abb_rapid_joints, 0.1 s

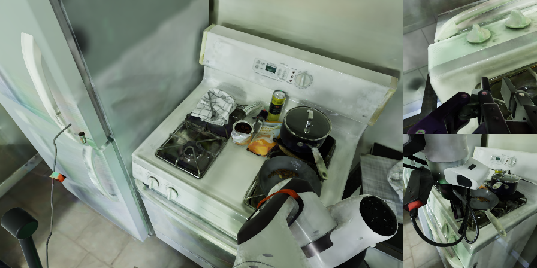R joints -19 -28 -7 -157 12 136 -11, 370 -137 97, 18 13 -97, 37 91 19, 22. Camera 6 -5 853, 57 30 -76, 47 -88 0
MoveAbsJ [-19.1,-27.7,-6.7,-156.7,12.1,135.6,-11.3], vmax, fine, tool0;
g_MoveTo 21.9;

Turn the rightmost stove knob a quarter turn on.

MoveAbsJ [-20.9,-31.0,-5.5,-160.5,1.2,134.9,-20.0], vmax, fine, tool0;
g_MoveTo 22.3;
